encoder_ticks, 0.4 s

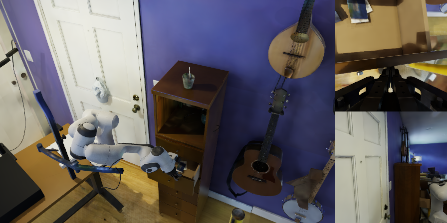R joints 23 -66 -110 -125 -77 140 -95, 572 107 -531, 20 30 -93, 96 12 25, 1. Camera 1179 -681 856, -50 59 -64, 77 64 -1
2308,1301,801,625,1177,3644,967,1

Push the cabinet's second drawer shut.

2313,1210,808,622,1235,3678,921,0
